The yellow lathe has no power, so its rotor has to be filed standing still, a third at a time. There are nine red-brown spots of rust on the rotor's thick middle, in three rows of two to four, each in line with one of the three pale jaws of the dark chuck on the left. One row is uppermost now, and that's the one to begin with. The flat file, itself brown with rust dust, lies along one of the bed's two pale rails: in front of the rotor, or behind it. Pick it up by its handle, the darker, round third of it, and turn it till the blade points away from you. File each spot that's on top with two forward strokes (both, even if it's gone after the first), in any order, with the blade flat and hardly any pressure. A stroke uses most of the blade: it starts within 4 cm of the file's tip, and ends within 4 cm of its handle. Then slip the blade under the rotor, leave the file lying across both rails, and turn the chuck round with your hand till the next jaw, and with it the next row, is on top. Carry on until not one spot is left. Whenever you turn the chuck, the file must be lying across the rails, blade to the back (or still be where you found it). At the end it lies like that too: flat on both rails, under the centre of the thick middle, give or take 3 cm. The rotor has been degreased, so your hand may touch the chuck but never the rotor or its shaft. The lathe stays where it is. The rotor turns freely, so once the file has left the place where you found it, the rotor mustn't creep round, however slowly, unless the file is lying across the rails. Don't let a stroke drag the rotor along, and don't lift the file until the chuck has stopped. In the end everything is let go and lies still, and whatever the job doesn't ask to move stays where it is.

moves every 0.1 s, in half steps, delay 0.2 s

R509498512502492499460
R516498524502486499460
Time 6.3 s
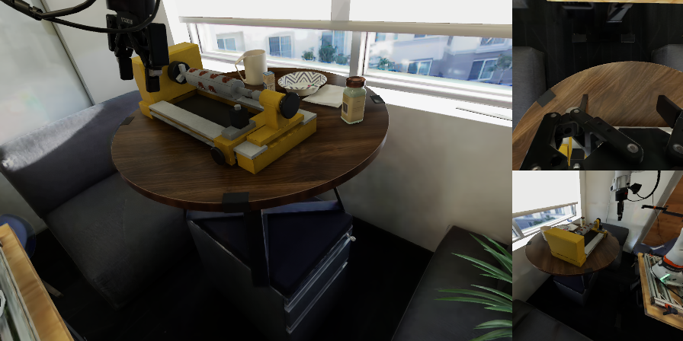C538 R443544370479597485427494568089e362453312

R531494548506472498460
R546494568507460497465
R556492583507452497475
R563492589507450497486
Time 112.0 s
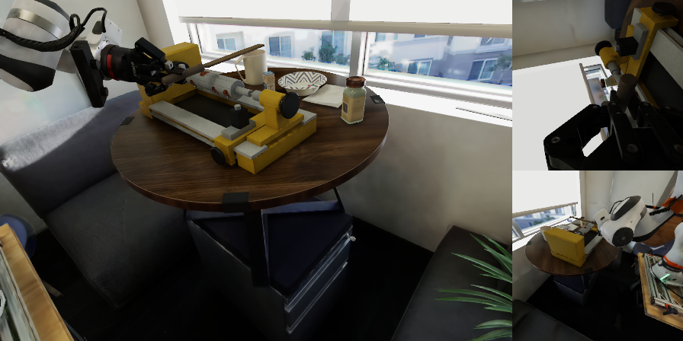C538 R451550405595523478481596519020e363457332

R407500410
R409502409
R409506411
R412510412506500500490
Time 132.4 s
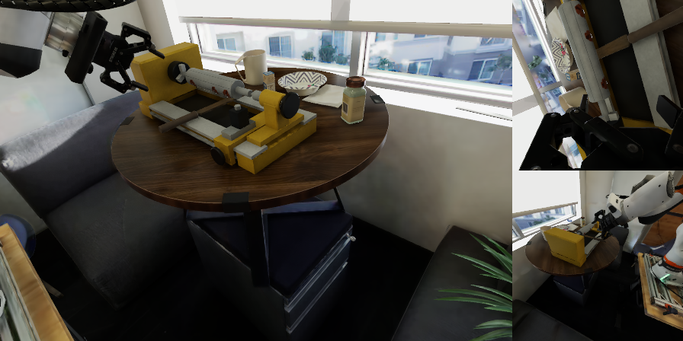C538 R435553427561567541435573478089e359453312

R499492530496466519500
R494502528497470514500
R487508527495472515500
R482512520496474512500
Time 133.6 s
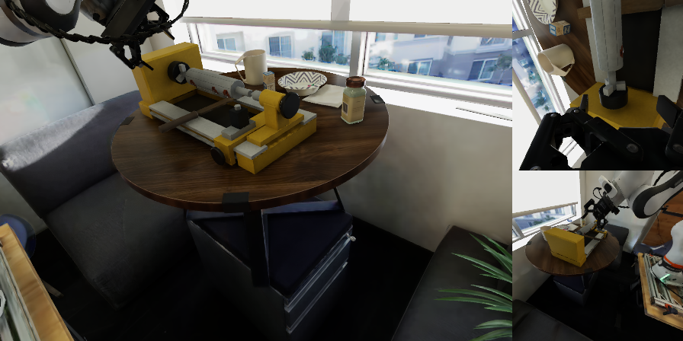C538 R437546438530576557434560454089e370454309

R481492522498472516500
R480502525500474511500
R480510527501476508500
R480520527504480505500
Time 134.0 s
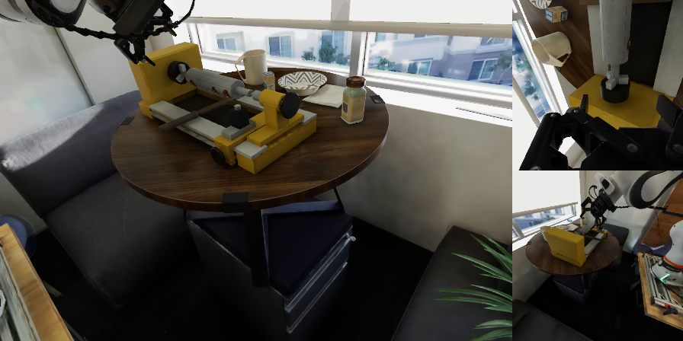C538 R438545441520578560437557447089e376456308

R479524530504480505500
R482528531506486500500
R485530534509490496500
R487534533510494494500
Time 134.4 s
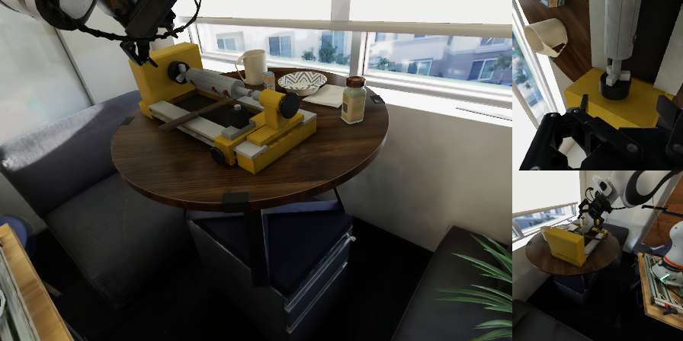C538 R437548444514577562440557443089e381457310

R486540531512496493500
R488542530510496492500
R490544530508496493500
R493540533507496495500
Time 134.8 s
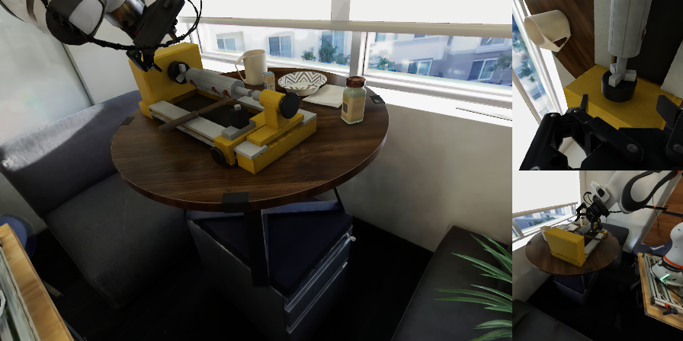C538 R437552449516573566443562445089e385459314

R496538534507498495500
R497534537507498495500
R499530541506498498500
R499518535506496498500
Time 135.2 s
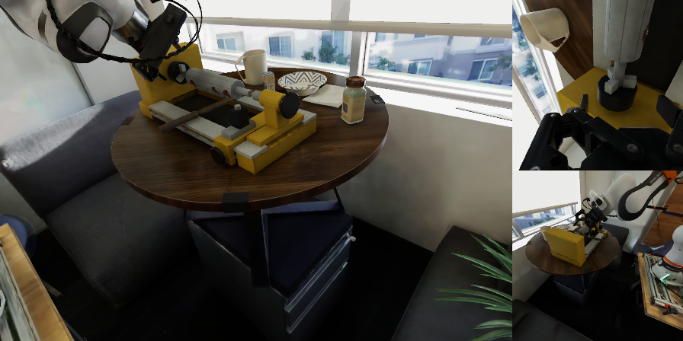C538 R437559452518572567445564447089e388461320

R500514534506496498500
R502514533506496498500
R502514533506498498500
R499510530506498500500
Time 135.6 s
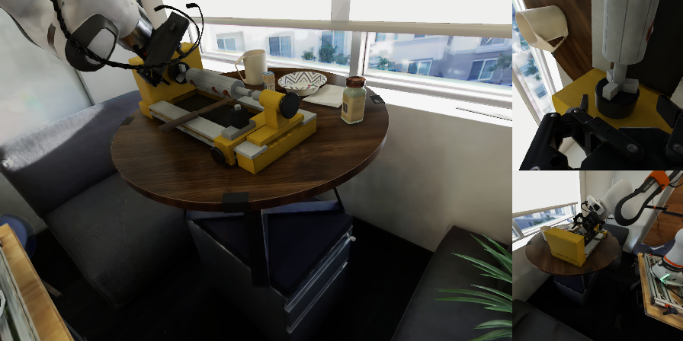C538 R438562454519571568446565446089e390462324

R499508530506498500500
R500506528506498500500
R503506529506498498500
R501508530506498498500
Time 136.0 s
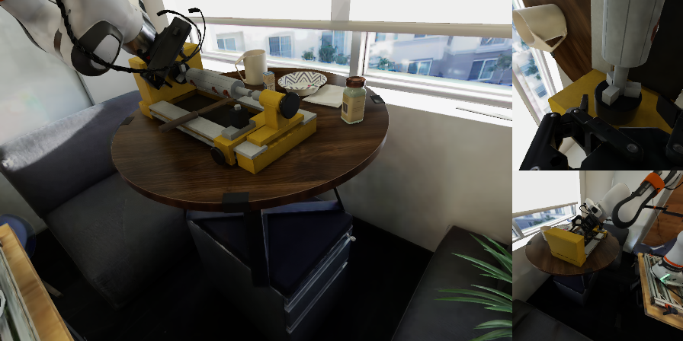C538 R438565457519571568446565447089e392464327

R501506530506498498500
R499502526506498498500
R500498522506498498500
R501496519
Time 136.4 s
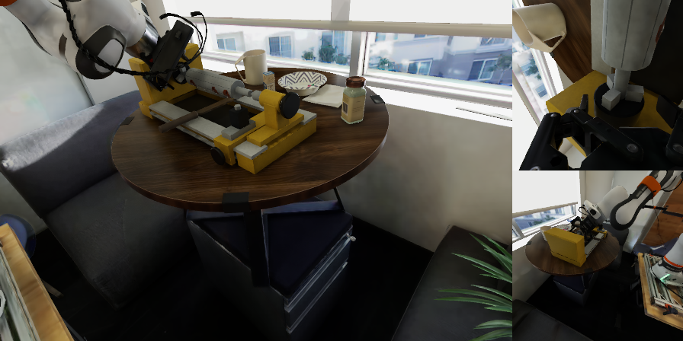C538 R438566458519571568446566447089e393465329

R500494517
R500494517
R500492517
R499494513
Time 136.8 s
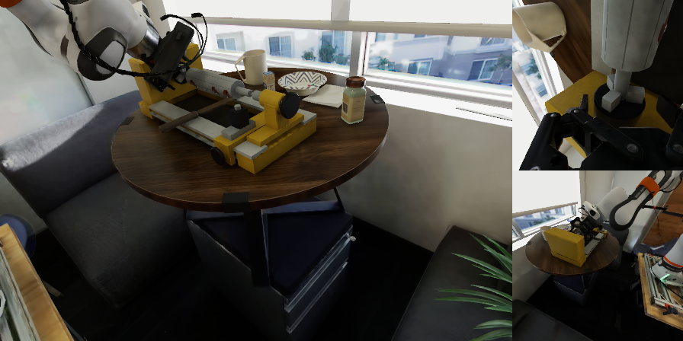C538 R438567459519570569446566447089e393465330

R499496509
R500498504
hold
hold
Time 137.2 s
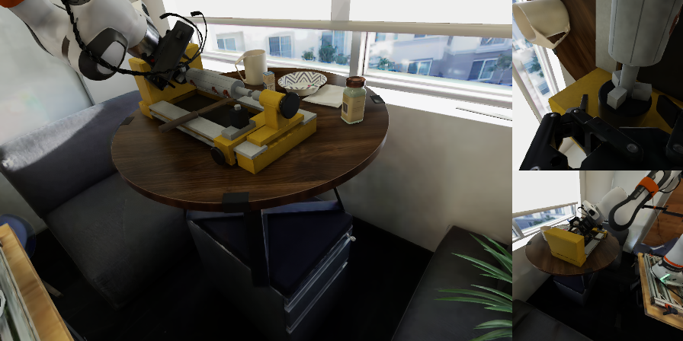C538 R438566461519569570447567448089e394466330

hold
hold
R500500500500500500460
R500500500500500500460
R500500500498500501460
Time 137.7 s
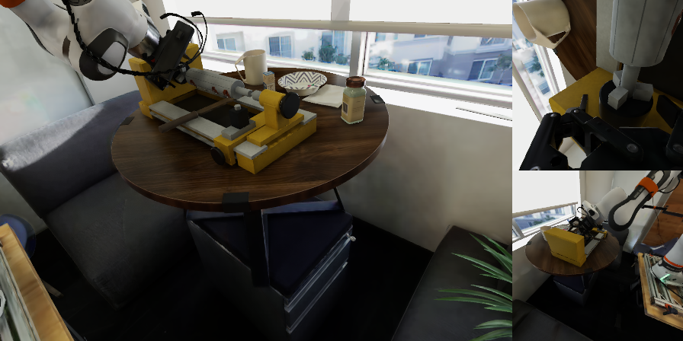C538 R438566461519569570447567448085e394466330

R500500500498500501470
R500498500494500507480
R500498500491500510482
R500498500482500520482
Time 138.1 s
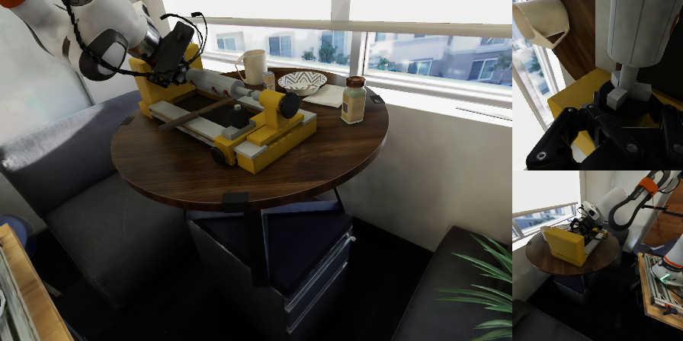C538 R438566461518569570447567448063e394466330

R499500498474500527482
R499500498466500535490
R497500497463500538490
R497500497461500539490
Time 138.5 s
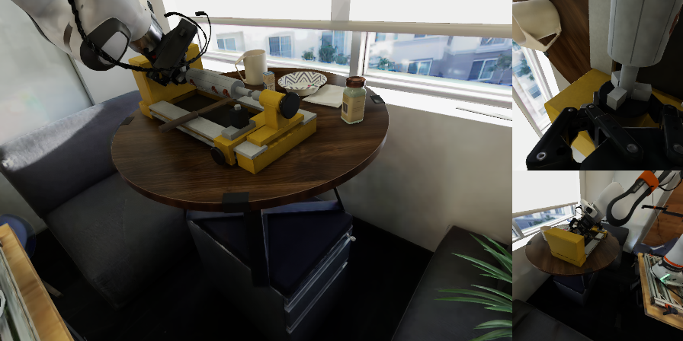C538 R438567460511577563441556442063e392465330

R497500497461500539490
R497500497461500539490
R496500495461500539490
R496498495461500539490
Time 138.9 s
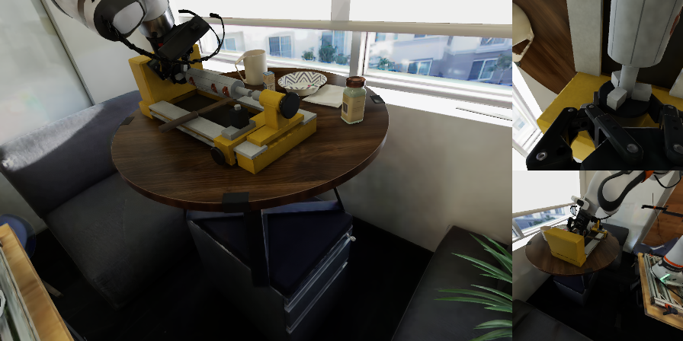C538 R437567460495588548433532434063e394466332

R496498495460500539490
R496498495459500537490
R496498495459500537490
R496498495460500535490
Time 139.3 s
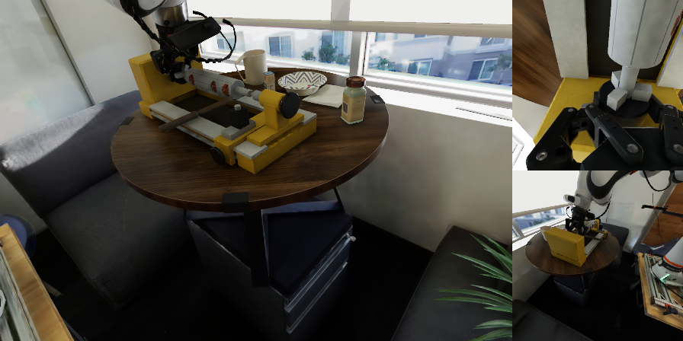C538 R437567459478592532429507430063e400472336

R496498495462500534490
R496498495465500531490e560592550
R496498495468500528490e556594549
R499498496472500522490
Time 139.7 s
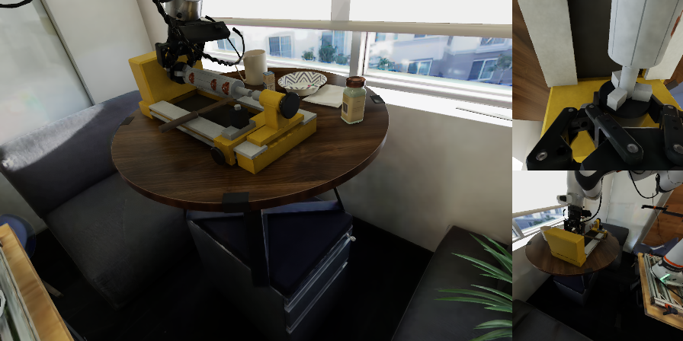C538 R436567459462591517430484431063e407481342

R499498496477500518490
R499498496485500512490
R499498498490500506490e518538514
R499500498493500503490
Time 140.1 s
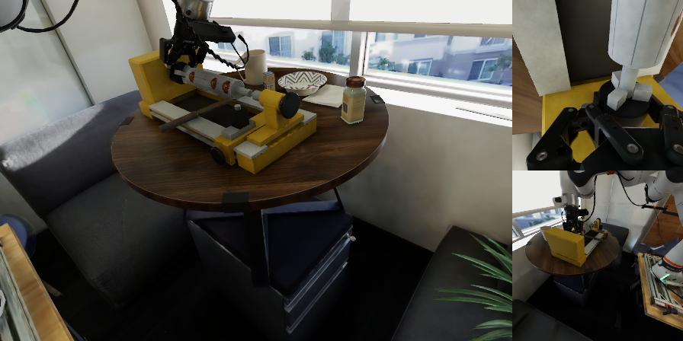C538 R436567458454588508432471433063e412490347

hold
hold
hold
hold
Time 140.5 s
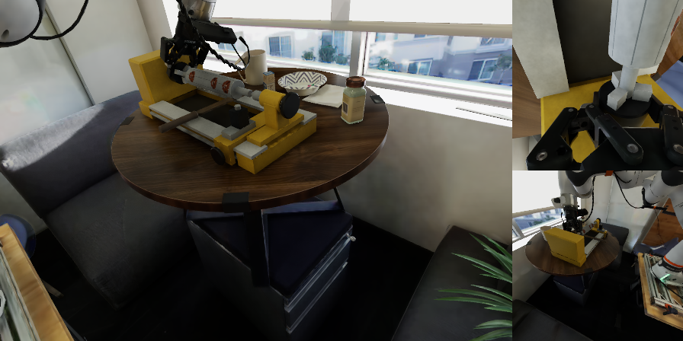C538 R436567458452588507433468433063e413493348

hold
hold
R499500498497500499526
R499500498497500499526
R499500498499500498526
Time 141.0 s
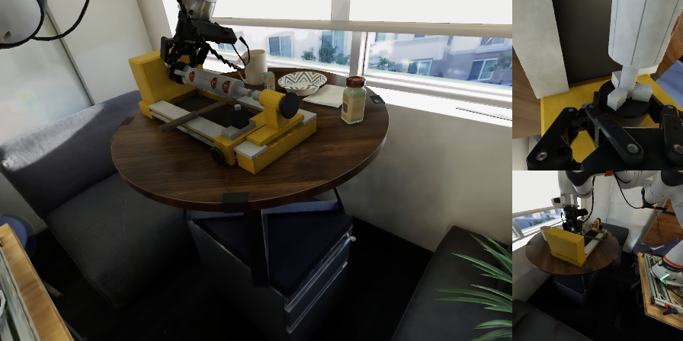C538 R436567458452588507433468433063e413493348

R504498494499502496516
R508492486503502490506e513486463
R506490476508504486500e510466443
R502492471516504481500
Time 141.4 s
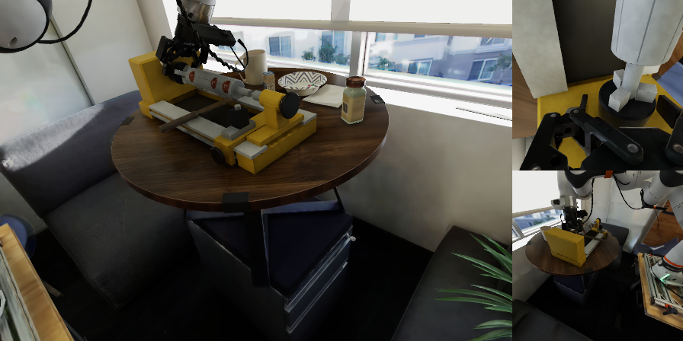C538 R435568459453588506434469432089e414493347

R495502465520504475500
R492508462524502467500
R490512459525500460500
R490512459526500456500
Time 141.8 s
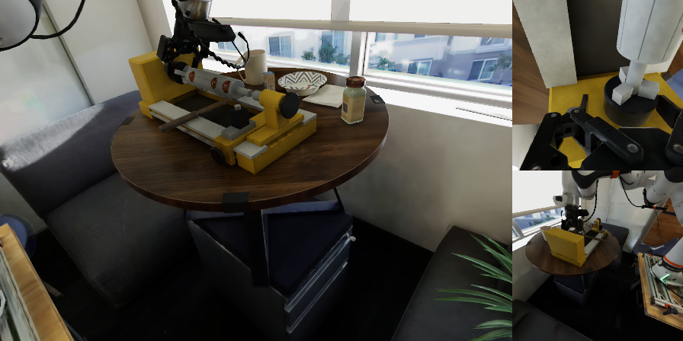C538 R437566461460589520429484431088e415489339

R494516457525500454500
R498516456525500454500
R500518455523500455500
R502520456523500455500
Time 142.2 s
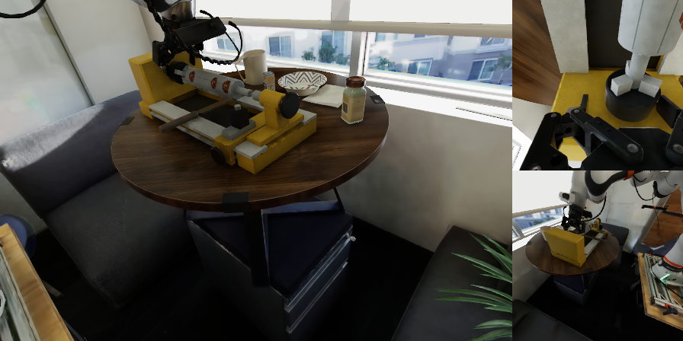C538 R436565463477590537428510431088e412480329

R505520457524500456500e446444461
R506520459526502456500e448450471
R508520460526502458500
R507520463523504461500
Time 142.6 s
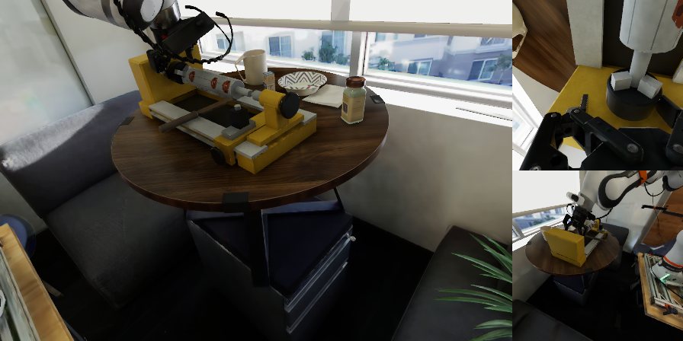C538 R437564463495585553433537435088e407473324

R508522465520506464500
R510518470517508467500
R508514477514508471500
R507508480510508477500
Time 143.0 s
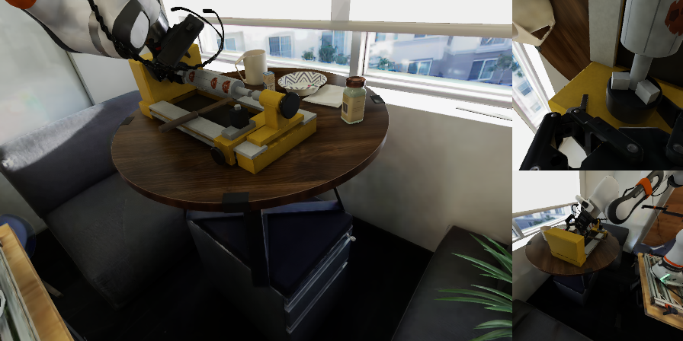C538 R437565463508574566442558443088e403471324

R509504479508508482500
R514500475503508486500
R517502472501508491500
R518502469498508494500
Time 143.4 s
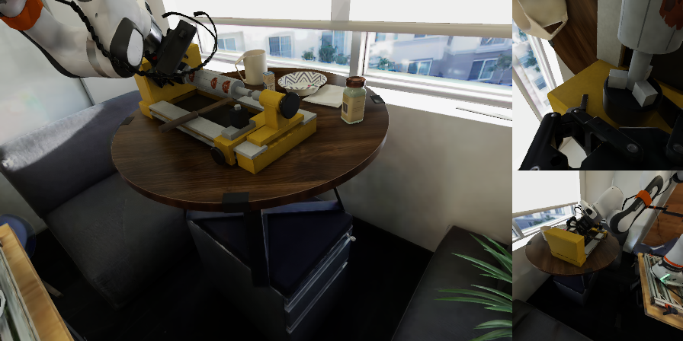C538 R436566465515568572447567447088e399469329

R516502468497508497500
R516504468497508497500
R514504469497508497500
R511504472497506497500
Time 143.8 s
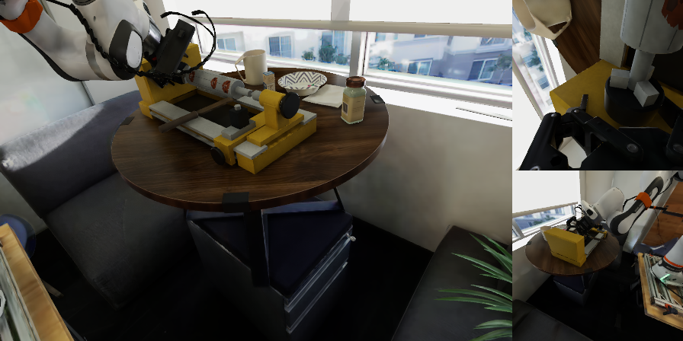C538 R437565464516568572448568448088e397468331

R504502481
R501500491
hold
hold
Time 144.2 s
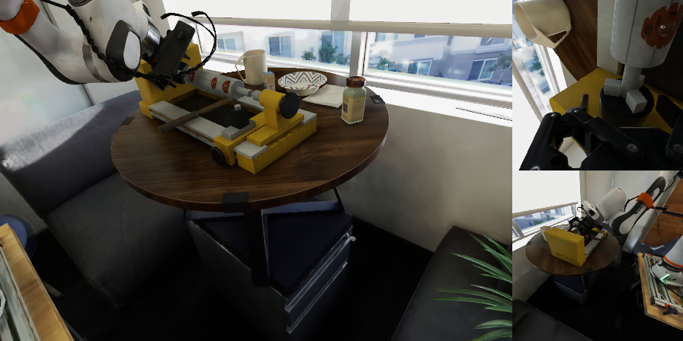C538 R438566460519569570448568448088e395467330

R500502504
R501502504
R501502504
R501502504
R501502504
R501502504
R501502504
R501502504
R501502504501500502460
R501502504499500503460
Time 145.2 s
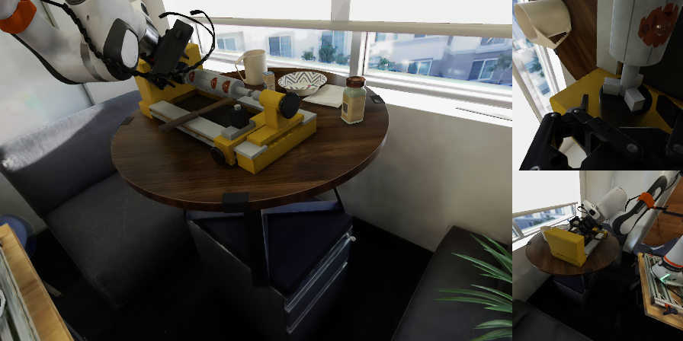C538 R438566460519569570448568448088e394466330

R501502504499500503460
R501500504499500503470
R501498502497500503481
R501498502494500507482
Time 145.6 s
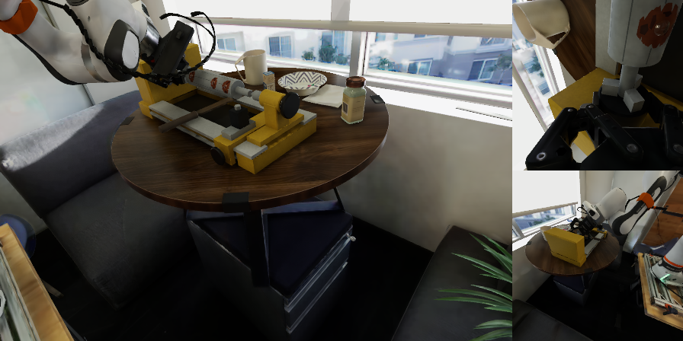C538 R438566460519569570447567448063e395466330

R501498502492500507482
R501498502492500507490
R501498502491500510490
R501500502488500513490
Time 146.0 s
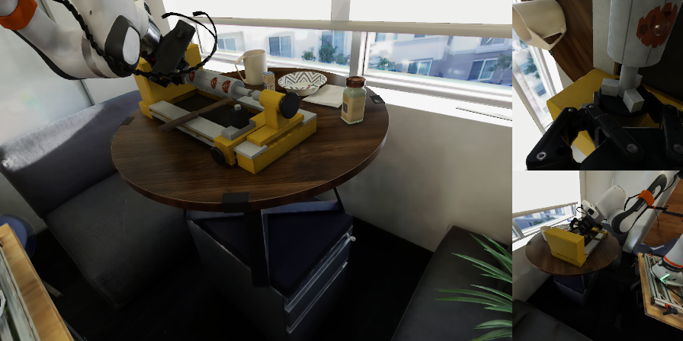C538 R438566460516572568445563446063e396467328

R501500502487500516490
R500500500485500517490
R500500500479500523490
R497500499473500530490
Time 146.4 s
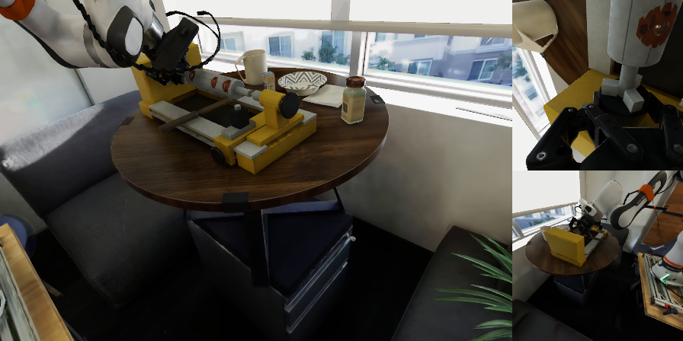C538 R438566460512577563441556442063e400468325

R497500499469500536490
R497500499468500538490
R497500497466500539490
R497500497467500541490
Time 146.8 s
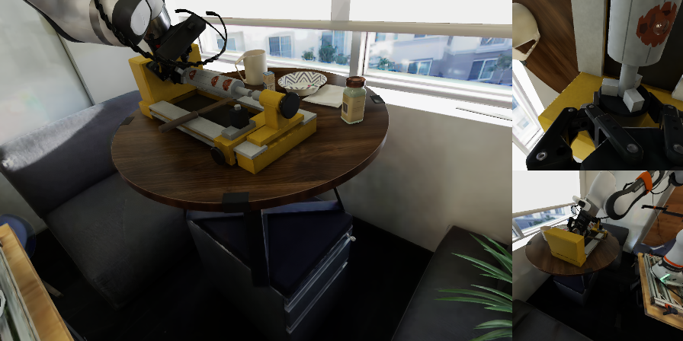C538 R437567460500587550434537435063e404471324

R497500497465500542490
R497500497462500540490
R496500495462500540490
R496500495461500539490
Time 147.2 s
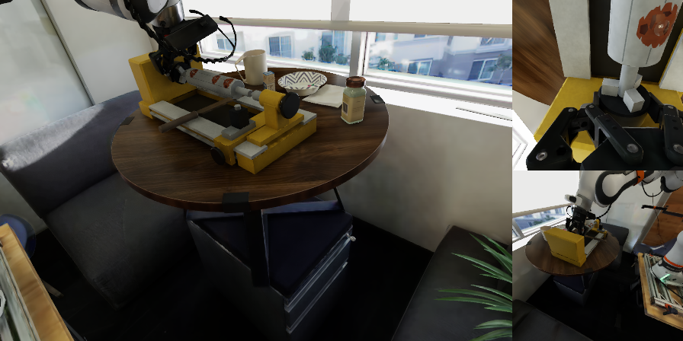C538 R437567459482592535429513431063e410478327

R496500495463500536490
R494500496464500535490
R496500495467500532490
R497500497470500529490
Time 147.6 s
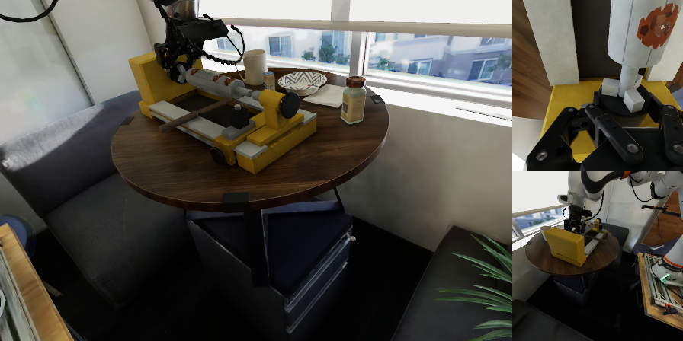C538 R436567459466592519429488430063e415486336

R497500497476500522490e512564560
R497500497479500519490e509556550
R497500499485500510490
R497500499489498504490
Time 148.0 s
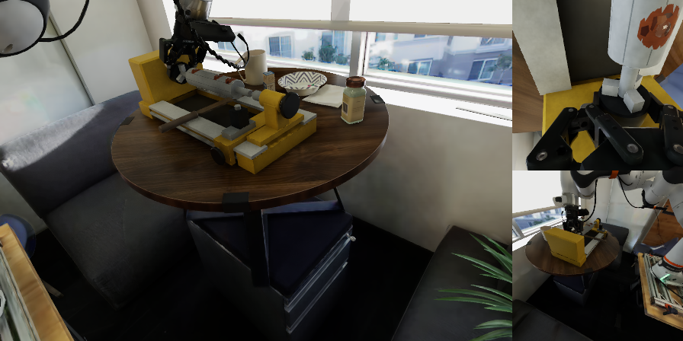C538 R436567458454588509432471433063e417494343

R499500498493498498490
R499502498494498496490
R499502498496498495490
R499502498496498495490
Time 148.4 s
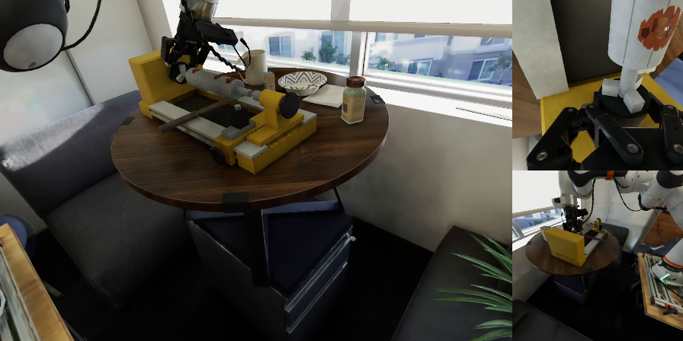C538 R436567458450586507433467434063e418498346

R499502498496498495490
R499502498496498495490
hold
hold
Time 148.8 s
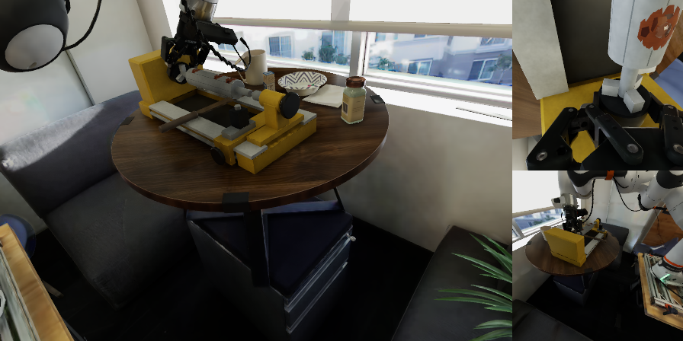C538 R436567458451587506433467434063e418498346

hold
hold
hold
hold
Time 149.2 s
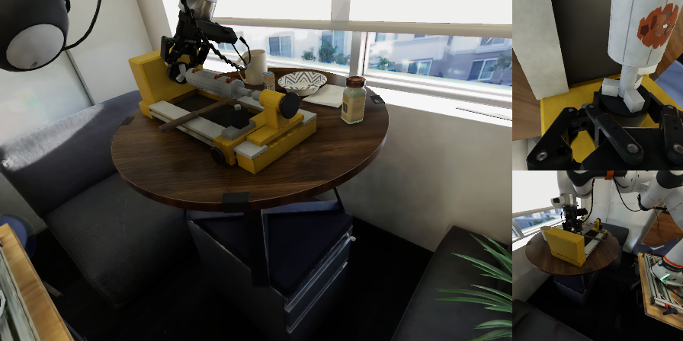C538 R436567458452588505433467434063e417498347

R497502499500500500523
R499502498500500500523
R499502498500500500523
R493494505503500501513
R493474505509498496500
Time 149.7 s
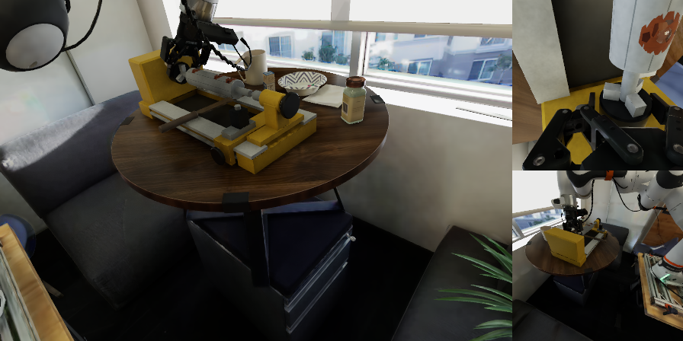C538 R437569457453588504432466435082e417498347

R496460501515498490500
R503438492526498479500e498432417
R510422477533498470500e491406383
R512416453536502467500
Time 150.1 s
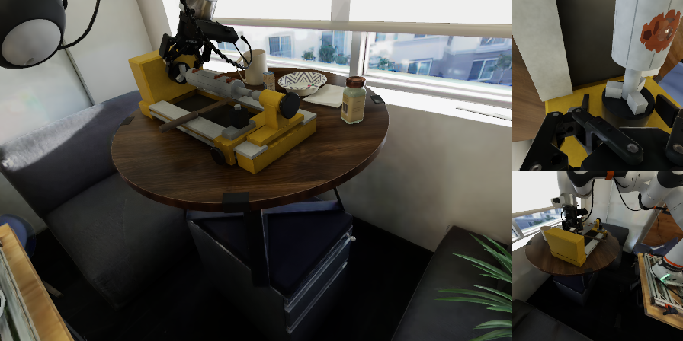C538 R438565459456589509430472434086e417494343

R507418435537508464500
R488448414528520474500
R468476401522532485500
R450508395514542499500
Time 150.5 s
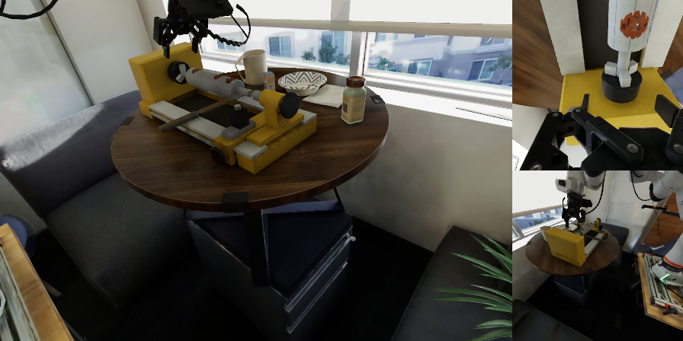C538 R442551456471591528425497434086e414482327

R443526398509550507500
R450530414506546504500
R459524432504540500500
R466516447505534496500
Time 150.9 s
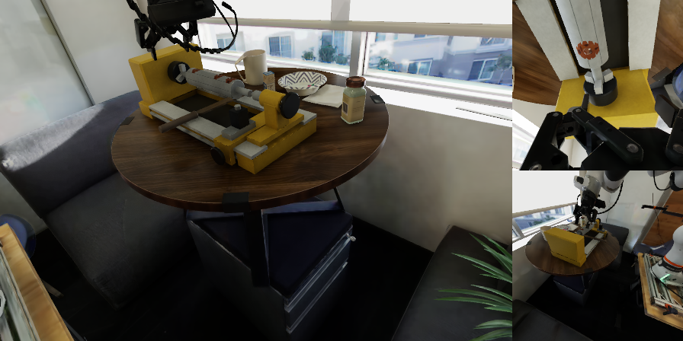C538 R437551442478589540413500451086e405471309

R470508456504532494500
R472504451505536485500
R476504445507540478500
R481504439505542468500
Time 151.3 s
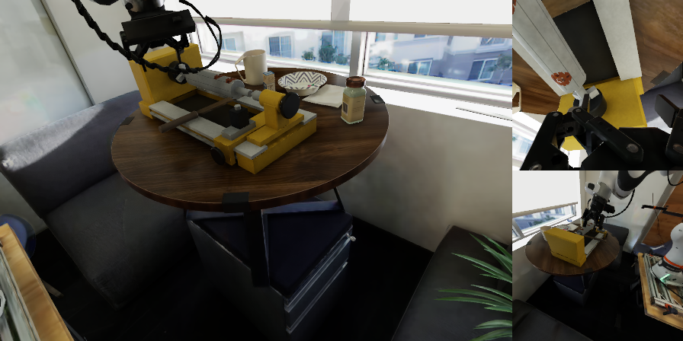C538 R433554435487589543406504465086e395464301

R484510436503542463500
R485508439501540459500
R486506443501538459500
R488502447503536458500
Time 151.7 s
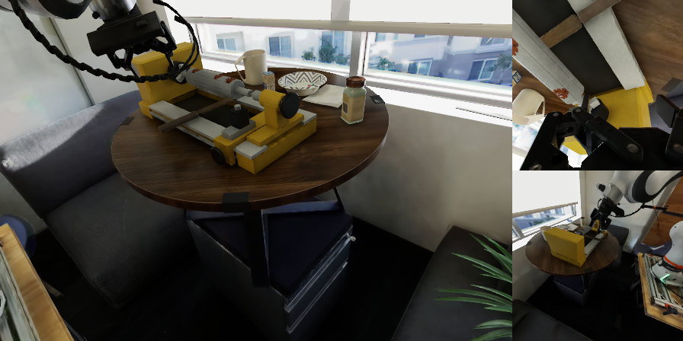C538 R432555426512589544403521484086e381458297

R491496450503534458500
R493494454505532457500
R493490455504532455500
R494490457504530455500
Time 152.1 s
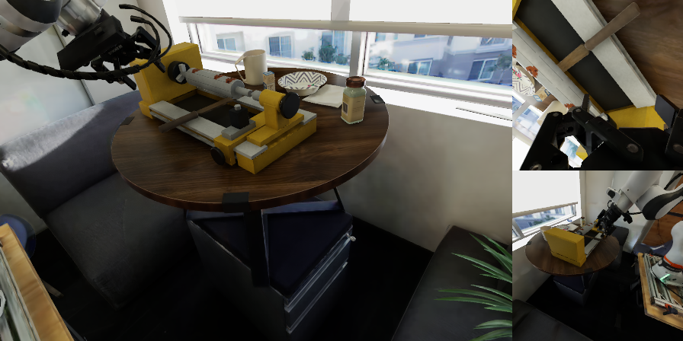C538 R431557418539584537409542500086e366454298

R496490457502532454500
R500490457500532455500
R501486459499534453500
R502488461496532452500
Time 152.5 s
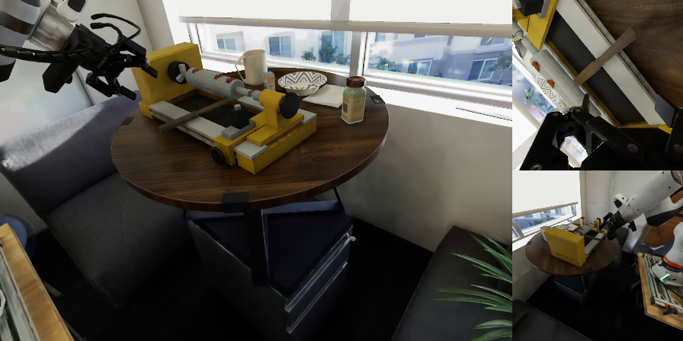C538 R430559412561574528421561512086e358453301

R503492463496532452500
R504504471495532453500
R503514480491532454500
R504528494487530456500
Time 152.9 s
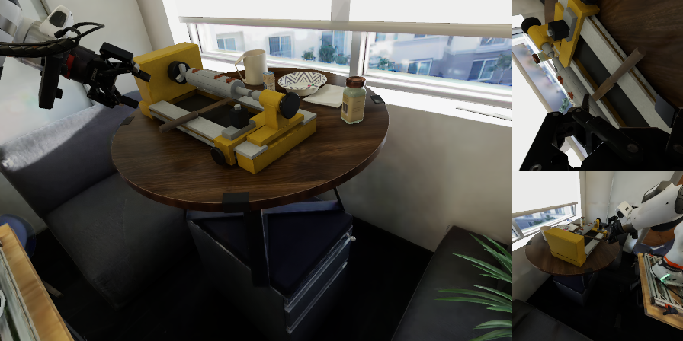C538 R431560406580559513440577520086e356453306

R506536510486528458500
R505528519490520469500
R506530526490518474500
R505524524491518478500
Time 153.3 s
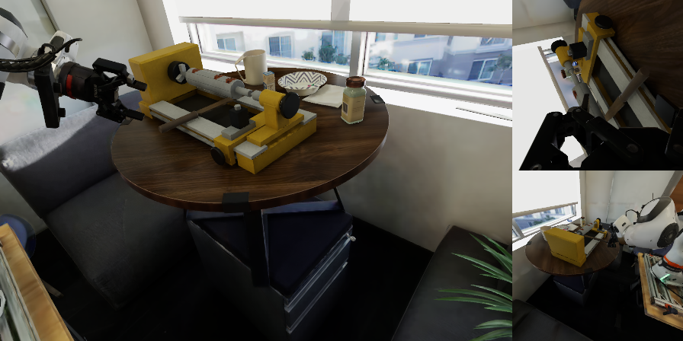C538 R432565403591542497460589520086e358454320

R504520520492518479500
R498518518493516483500
R496514517495514487500
R492510514498512488500
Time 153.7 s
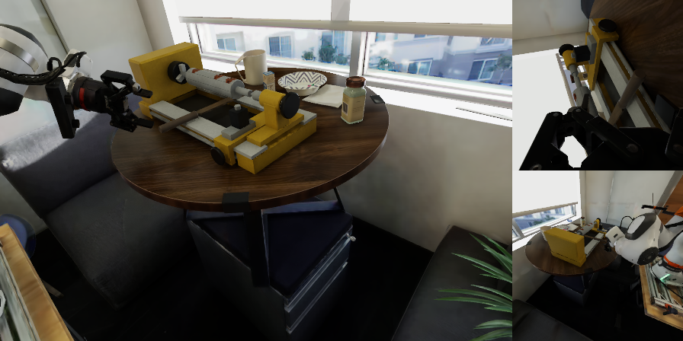C538 R434570404594532488470594517086e361457335

R492506512498512490500
R491506510498512490500
R490504508498512490500
R490500508500510494500
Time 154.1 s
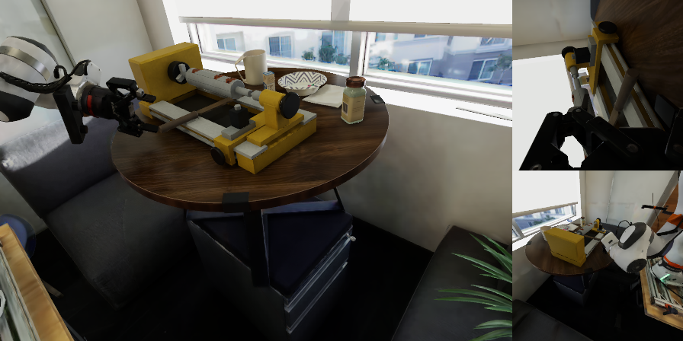C538 R434573406595526482476596514086e362461344

R490496506502508495500e510508515
R489492504503506497500e508502503
R488488502504504499500
R492488501504504500500
